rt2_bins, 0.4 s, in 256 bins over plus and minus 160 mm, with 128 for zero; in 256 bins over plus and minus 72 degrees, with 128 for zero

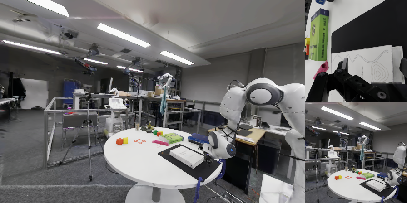R 544 -98 57, 70 -45 -55, -60 4 -80, 88. Camera 149 872 548, 74 -67 -7, -67 -74 8

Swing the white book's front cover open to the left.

0 133 128 139 128 128 128 0
